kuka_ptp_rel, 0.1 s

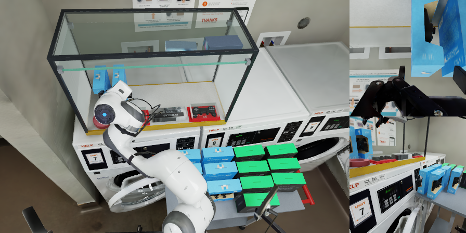R joints 113 -35 -76 -99 -75 130 51, 713 168 244, 82 4 -57, -5 100 -1, 71. Camera 4 -12 1028, 58 -8 -81, -5 -100 7

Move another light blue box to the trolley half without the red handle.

PTP_REL {A1 0.36, A2 0.11, A3 -0.47, A4 0.20, A5 0.05, A6 0.16, A7 -0.03}
GRIP(70.9)
